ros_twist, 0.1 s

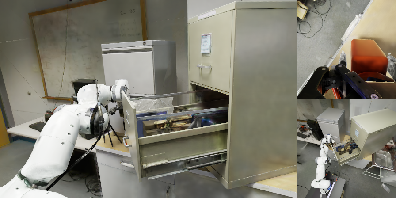R 701 220 117, -8 -10 -99, 81 58 -13, 63. Camera -177 -528 627, 81 53 -25, 53 -84 -6

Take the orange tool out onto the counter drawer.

twist: {linear: {x: -0.001, y: -0.003, z: -0.006}, angular: {x: 0.00, y: 0.00, z: 0.00}}
gripper: {position: 0.023}
